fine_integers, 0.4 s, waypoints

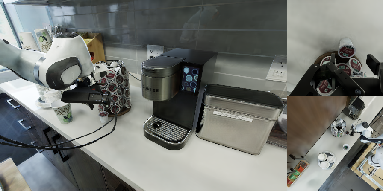R 481 -41 106, 26 16 -95, -51 86 0, 66. Camera 171 -542 462, 70 54 -47, 60 -80 -3
48077,-4060,10618,-7547,27334,1239,6646

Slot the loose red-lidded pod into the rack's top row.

50355,-2524,4392,-7485,27340,1252,6634
